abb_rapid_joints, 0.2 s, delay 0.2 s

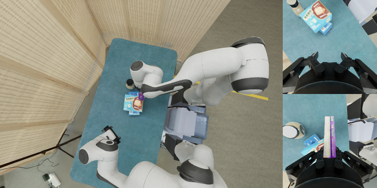R joints 0 -5 8 -136 17 121 60, 432 -137 221, -19 22 -96, -93 26 24, 36. L joints 7 18 -8 -108 -13 115 88, 572 198 210, -18 -24 -95, -80 60 0, 83. Camera 411 38 1092, 5 -18 -98, -98 -22 0
T_ROB_R: MoveAbsJ [0.4,-4.8,8.1,-136.3,17.1,121.2,59.8], vmax, fine, tool0;
T_ROB_R: g_MoveTo 35.9;
T_ROB_L: MoveAbsJ [7.4,17.6,-8.0,-108.5,-12.8,114.8,87.7], vmax, fine, tool0;
T_ROB_L: g_MoveTo 83.4;

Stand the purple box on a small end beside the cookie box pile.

T_ROB_R: MoveAbsJ [3.5,-4.5,8.1,-130.0,31.8,115.4,45.5], vmax, fine, tool0;
T_ROB_R: g_MoveTo 0.3;
T_ROB_L: g_MoveTo 83.8;
